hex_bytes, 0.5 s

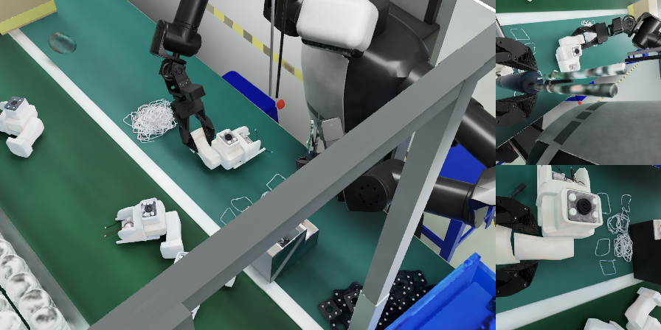R -137 1472 1179, 32 83 -45, -81 -1 -59, 43. L 157 1226 944, -22 63 74, 96 0 28, 34. Camera 1545, 0 80 60, 100 0 0

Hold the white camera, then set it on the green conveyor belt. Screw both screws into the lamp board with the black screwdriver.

9AAA4099FA937FF3F9FFF801804801800800800FFF
